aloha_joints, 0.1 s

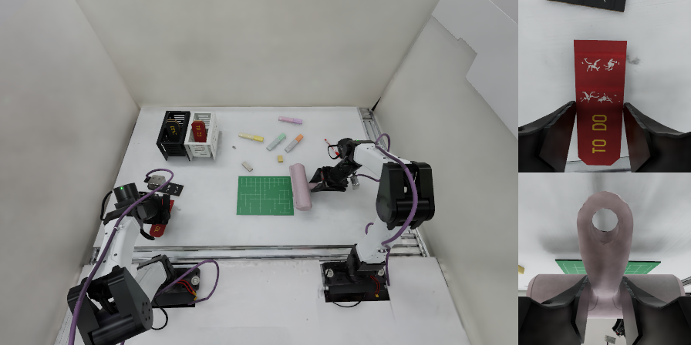R joints -1 103 65 -54 -20 88, 305 -216 55, -1 34 -94, -100 -2 1, 29. L joints 18 59 29 -29 14 25, 219 353 50, 55 -7 -83, -15 -99 -1, 49. Camera -110 19 852, 52 -3 -85, -4 -100 0
[0.321, 1.038, 0.503, -0.506, 0.252, 0.431, 0.56, -0.021, 1.803, 1.143, -0.939, -0.348, 1.541, 0.33]

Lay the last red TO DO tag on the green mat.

[0.137, 1.027, 0.582, -0.605, 0.254, 0.418, 0.43, -0.021, 1.803, 1.143, -0.939, -0.348, 1.541, 0.00]
